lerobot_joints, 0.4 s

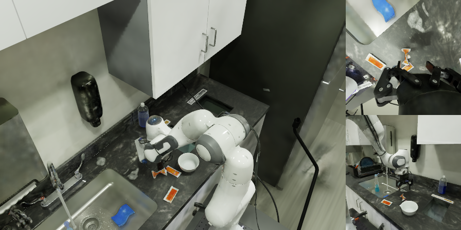R joints -11 1 -2 -143 -3 145 120, 460 -108 77, 2 -3 -100, 76 -65 4, 87. Camera -178 678 1419, 41 -59 -70, -82 -57 0
{"j1.pos": -10.6, "j2.pos": 0.9, "j3.pos": -2.1, "j4.pos": -143.2, "j5.pos": -3.1, "j6.pos": 145.4, "j7.pos": 119.7, "grip.pos": 98}

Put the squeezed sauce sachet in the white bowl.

{"j1.pos": -10.6, "j2.pos": -1.0, "j3.pos": -2.0, "j4.pos": -144.4, "j5.pos": -0.4, "j6.pos": 143.4, "j7.pos": 117.2, "grip.pos": 97}
